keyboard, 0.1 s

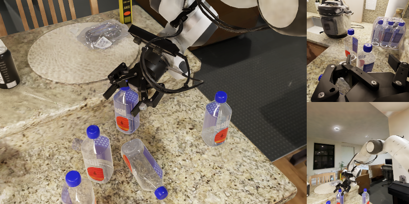R -86 541 580, -60 35 -72, -78 -3 63, 87. Camera 741, 0 67 74, 100 0 0

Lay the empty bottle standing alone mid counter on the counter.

> s1
